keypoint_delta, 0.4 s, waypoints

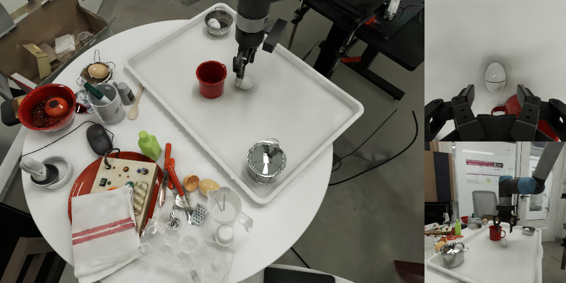R 91 641 574, 0 100 0, -48 0 -88, 60. Camera 739, -1 89 45, 100 1 0

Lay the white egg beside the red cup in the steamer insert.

R500557502502499504499500496
